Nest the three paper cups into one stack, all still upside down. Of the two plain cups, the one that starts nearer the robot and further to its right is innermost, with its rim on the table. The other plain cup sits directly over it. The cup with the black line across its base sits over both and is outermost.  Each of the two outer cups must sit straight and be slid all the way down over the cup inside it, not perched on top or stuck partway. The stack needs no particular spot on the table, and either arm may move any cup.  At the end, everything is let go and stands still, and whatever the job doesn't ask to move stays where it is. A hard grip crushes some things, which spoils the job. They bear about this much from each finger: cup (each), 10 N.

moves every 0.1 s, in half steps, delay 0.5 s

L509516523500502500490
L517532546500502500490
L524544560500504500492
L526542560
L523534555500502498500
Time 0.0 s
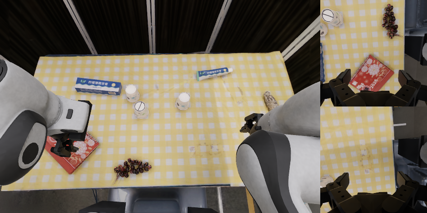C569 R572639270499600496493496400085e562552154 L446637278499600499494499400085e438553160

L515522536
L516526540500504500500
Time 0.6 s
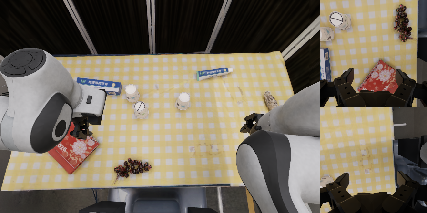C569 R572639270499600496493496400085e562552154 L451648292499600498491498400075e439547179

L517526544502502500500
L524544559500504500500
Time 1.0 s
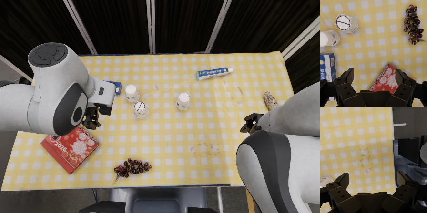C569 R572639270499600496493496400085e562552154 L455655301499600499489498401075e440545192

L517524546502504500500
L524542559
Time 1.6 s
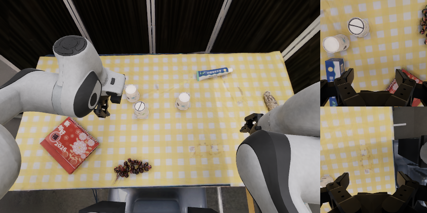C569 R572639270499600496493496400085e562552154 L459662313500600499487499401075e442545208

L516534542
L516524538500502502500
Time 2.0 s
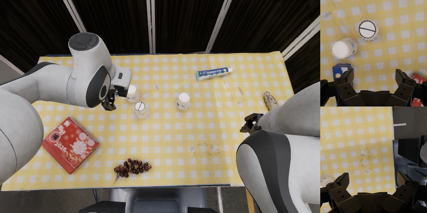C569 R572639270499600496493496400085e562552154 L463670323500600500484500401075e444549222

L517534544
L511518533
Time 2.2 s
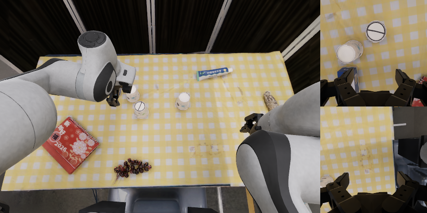C569 R572639270499600496493496400085e562552154 L466675329500600499483499401075e445551228

L509512525500502500500
L510516520
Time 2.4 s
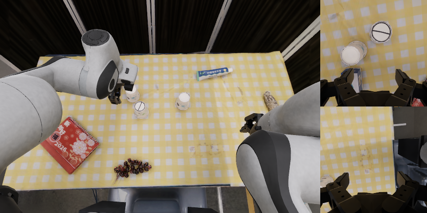C569 R572639270499600496493496400085e562552154 L467676332500600500482500402075e446553233

L508516519
L505510515
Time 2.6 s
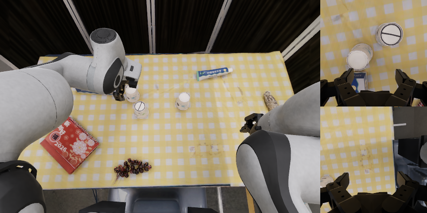C569 R572639270499600496493496400085e562552154 L469680337500600499481499402075e447556238

L505508513
L506508511
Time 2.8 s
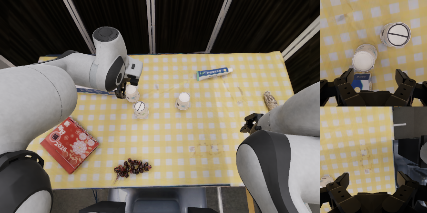C569 R572639270499600496493496400085e562552154 L470682341500600500481499402075e447558241

L507508513500502500500
L504510511
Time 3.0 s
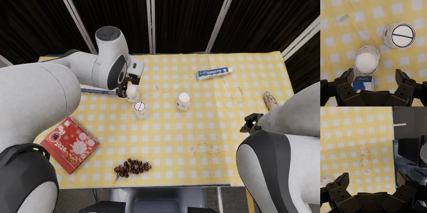C569 R572639270499600496493496400085e562552154 L471684342500600499480499402075e447560243

L504506507
L501502504
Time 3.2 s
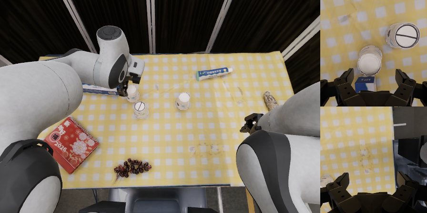C569 R572639270499600496493496400085e562552154 L471685344500600499480499402075e448561245

hold
hold
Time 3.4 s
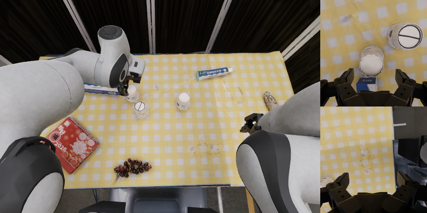C569 R572639270499600496493496400085e562552154 L472686345500600499480499402075e448562246

hold
hold
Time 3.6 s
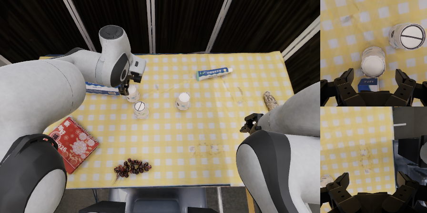C569 R572639270499600496493496400085e562552154 L472687346500600499480499402075e448563247

L502506500
L504512501
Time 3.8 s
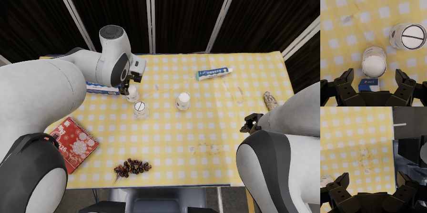C569 R572639270499600496493496400085e562552154 L472687346500600499480499402075e448563247

L504516501
L503516504
L502514502
L500512502
L500512502
L500514502
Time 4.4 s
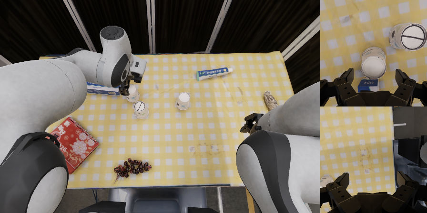C569 R572639270499600496493496400085e562552154 L473688346500600499479499402075e448563248

L500514502
L500514502500500500481
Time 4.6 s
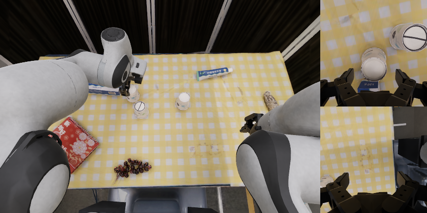C569 R572639270499600496493496400085e562552154 L473690346500600499479499402075e449564249

L500514502500500500481
L500512502502500500484
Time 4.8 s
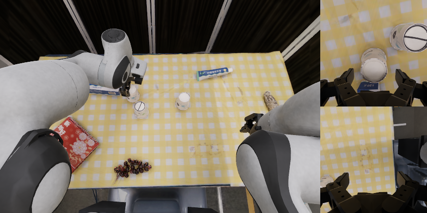C569 R572639270499600496493496400085e562552154 L473691346500600499479499402075e449564249

L500514502502500500492
L500516500
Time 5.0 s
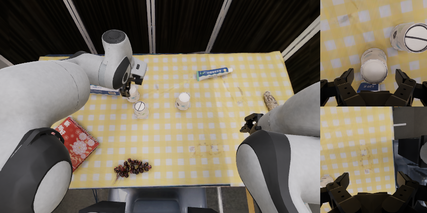C569 R572639270499600496493496400085e562552154 L473692346500600499479499402075e449565250

L498514500
L498514502
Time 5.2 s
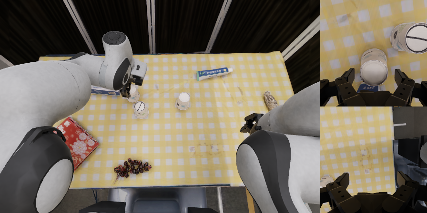C569 R572639270499600496493496400085e562552154 L473693346500600499479499402068e449565250

L500514502
L500512502
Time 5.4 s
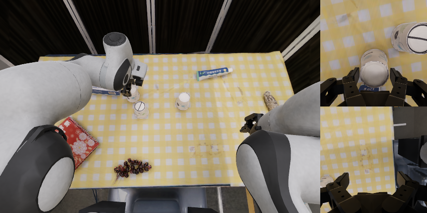C569 R572639270499600496493496400085e562552154 L473694346500600499479499402056e449566251

L500512502
L500510502
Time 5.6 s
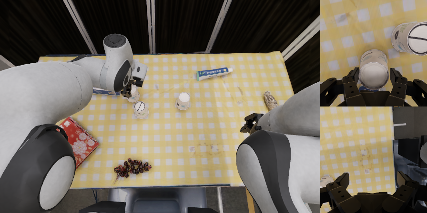C569 R572639270499600496493496400085e562552154 L473696346500600499479499402056e449566251

L500512502
L500514502
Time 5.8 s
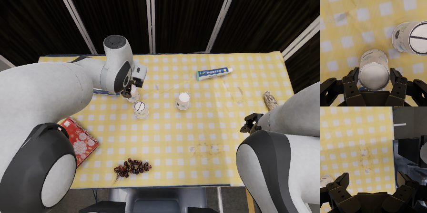C569 R572639270499600496493496400085e562552154 L473697346500600499479499402056e449567252

L500500500
L500500500
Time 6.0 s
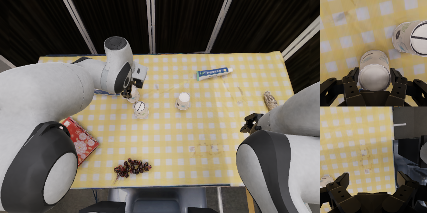C569 R572639270499600496493496400085e562552154 L473698346500600499479499402056e449568253

hold
hold
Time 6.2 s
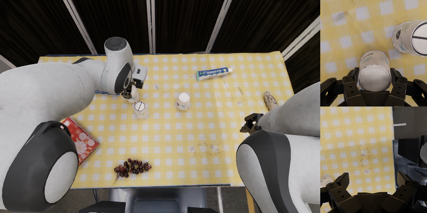C569 R572639270499600496493496400085e562552154 L473699346500600499479499402056e449568253

hold
L500474500
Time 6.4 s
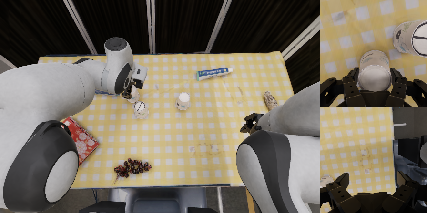C569 R572639270499600496493496400085e562552154 L473699346500600499479499402056e449568253

L500446500
L505410497
L513396493
L545410489
L571428486
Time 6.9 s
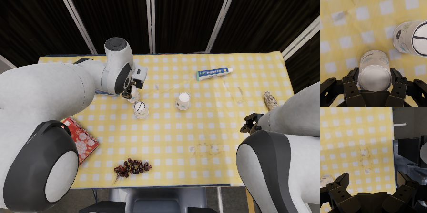C569 R572639270499600496493496400085e562552154 L473699346500600499479499402056e449568253

L583468486
L573490488
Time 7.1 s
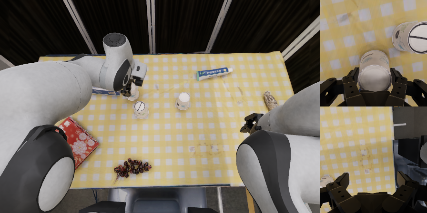C569 R572639270499600496493496400085e562552154 L473694347500600500479500402056e449566251

L562500492
L536498497
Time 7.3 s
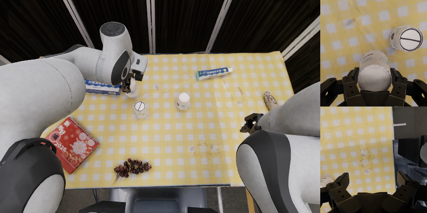C569 R572639270499600496493496400085e562552154 L474683346500600500479500402056e448561246

L542498496
L551504492
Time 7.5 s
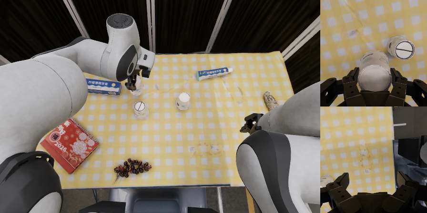C569 R572639270499600496493496400085e562552154 L484674344500600500479500402056e450559242

L575506489
L550504494
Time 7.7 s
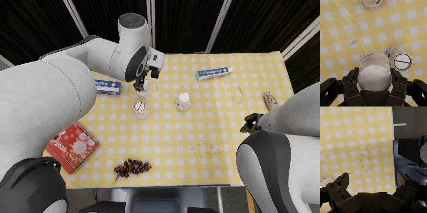C569 R572639270499600496493496400085e562552154 L491674343500600500479500402056e452559242

L538500499
L546502495
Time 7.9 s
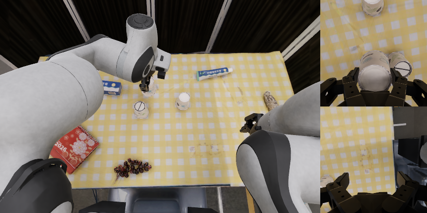C569 R572639270499600496493496400085e562552154 L495673342500600500479500402056e454560242

L575504487
L549504492
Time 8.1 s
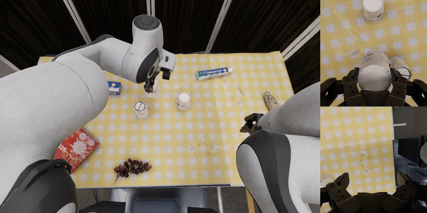C569 R572639270499600496493496400085e562552154 L502674341500600500479500402056e455561242

L538502499
L542502498
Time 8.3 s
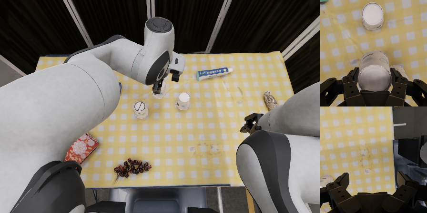C569 R572639270499600496493496400085e562552154 L507674340500600500479500402056e458562243

L564504492
L551504492
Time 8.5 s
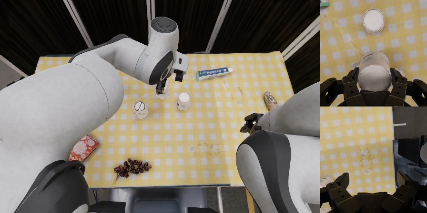C569 R572639270499600496493496400085e562552154 L513674339500600500479500402056e459562244

L531502500
L522502500
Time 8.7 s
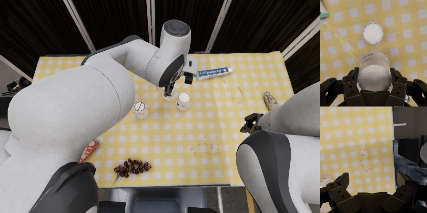C569 R572639270499600496493496400085e562552154 L518674338500600500479500402056e461564244

L528502497
L522502496
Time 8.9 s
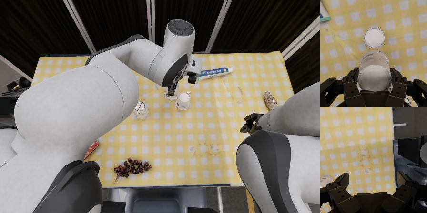C569 R572639270499600496493496400085e562552154 L524675338500600500479500402056e463565245

L514500499
L512500500
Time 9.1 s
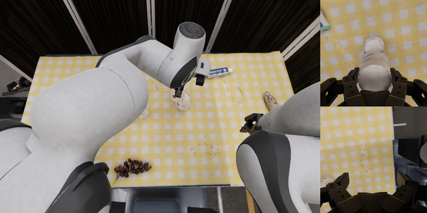C569 R572639270499600496493496400085e562552154 L528675337500600500479500402056e465566246

L516500499
L518502498
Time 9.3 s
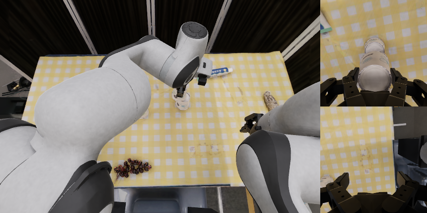C569 R572639270499600496493496400085e562552154 L531675337500600500479500402056e466567246

L514502499
L506502501
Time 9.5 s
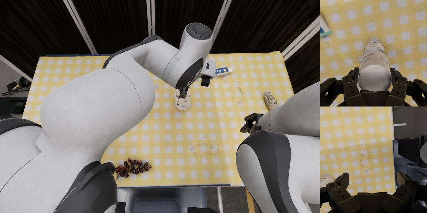C569 R572639270499600496493496400085e562552154 L533675336500600500479500402056e467567246

hold
hold
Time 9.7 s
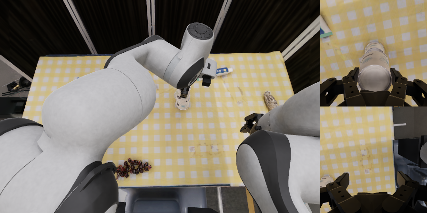C569 R572639270499600496493496400085e562552154 L534675336500600500479500402056e467568246

hold
hold
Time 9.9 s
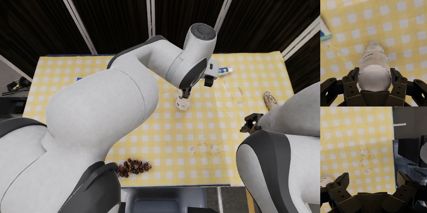C569 R572639270499600496493496400085e562552154 L536675336500600500479500402056e468568247

hold
L502530500
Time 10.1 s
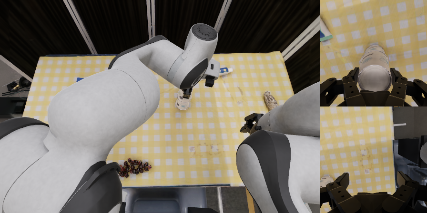C569 R572639270499600496493496400085e562552154 L536675336500600500479500402056e468569247

L504558497
L505550497
L504536499
L498524502
L498538500
L500540500
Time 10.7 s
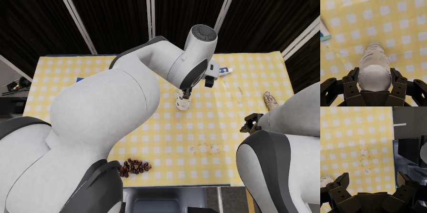C569 R572639270499600496493496400085e562552154 L536679336500600499479499402056e469570248

L500518500
L500510502
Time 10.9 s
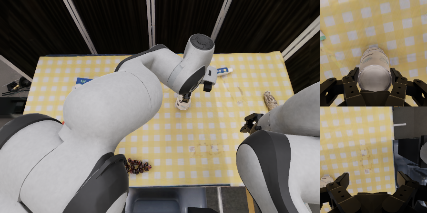C569 R572639270499600496493496400085e562552154 L537685335500600499479499402056e470572250

L498512500
L500518500
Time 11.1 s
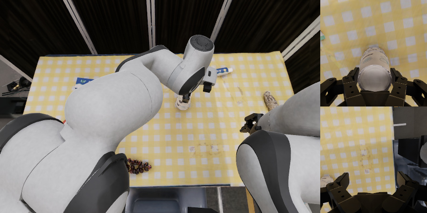C569 R572639270499600496493496400085e562552154 L537687335500600499479499402056e470573250

L500516500
L500514502
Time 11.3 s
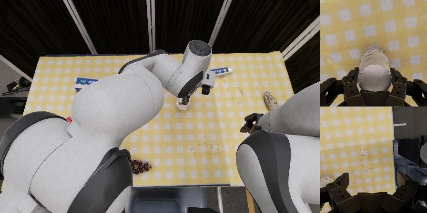C569 R572639270499600496493496400085e562552154 L537691335500600499479499402056e471575252

L498514502
L500512502
